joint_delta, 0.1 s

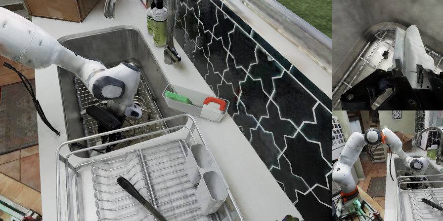R joints -20 39 -16 -104 0 111 -21, 390 -316 87, -53 14 -84, 25 97 0, 26. Camera 11 -739 920, 59 26 -76, 40 -92 0

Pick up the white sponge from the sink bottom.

R501430499467502510487474
